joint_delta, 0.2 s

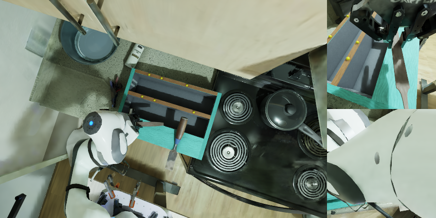R joints 25 5 -7 -123 -22 125 101, 540 104 190, 8 -31 -95, -94 -34 3, 22. Camera 597 6 1172, 4 2 -100, 35 -94 0

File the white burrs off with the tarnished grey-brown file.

R511492501470484488639478
